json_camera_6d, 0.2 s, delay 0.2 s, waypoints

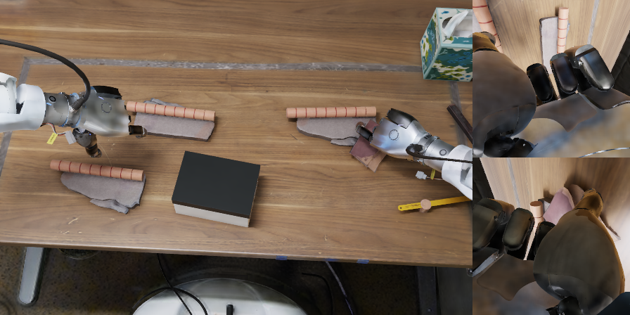R 325 -47 1228, 15 -13 98, 79 61 -4, 81, tips -30 -122 242, -28 -217 242, -3 -143 149, 20 -139 146, 38 -145 136. L -243 -33 1109, -8 31 95, 87 -45 22, 74, tips -29 121 243, -30 208 243, -4 148 149, 15 150 144, 34 154 132. Camera 1114, 0 -44 -90
{"right": {"position": [0.325, -0.047, 1.228], "rotation": [0.598, -0.778, -0.191, 0.788, 0.615, -0.039], "gripper": 0.081, "thumb": [-0.030, -0.122, 0.242], "index": [-0.028, -0.217, 0.242], "middle": [-0.003, -0.143, 0.149], "ring": [0.020, -0.139, 0.146], "little": [0.038, -0.145, 0.136]}, "left": {"position": [-0.243, -0.033, 1.109], "rotation": [-0.494, -0.839, 0.228, 0.866, -0.449, 0.222], "gripper": 0.074, "thumb": [-0.029, 0.121, 0.243], "index": [-0.030, 0.208, 0.243], "middle": [-0.004, 0.148, 0.149], "ring": [0.015, 0.150, 0.144], "little": [0.034, 0.154, 0.132]}}

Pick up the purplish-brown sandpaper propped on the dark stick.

{"right": {"position": [0.325, -0.043, 1.236], "rotation": [0.595, -0.780, -0.193, 0.790, 0.612, -0.040], "gripper": 0.084, "thumb": [-0.030, -0.123, 0.242], "index": [-0.028, -0.216, 0.242], "middle": [-0.003, -0.143, 0.149], "ring": [0.020, -0.139, 0.146], "little": [0.038, -0.145, 0.136]}, "left": {"position": [-0.243, -0.033, 1.109], "rotation": [-0.492, -0.840, 0.229, 0.866, -0.447, 0.222], "gripper": 0.077, "thumb": [-0.029, 0.121, 0.243], "index": [-0.029, 0.208, 0.243], "middle": [-0.004, 0.148, 0.150], "ring": [0.015, 0.150, 0.144], "little": [0.034, 0.154, 0.132]}}
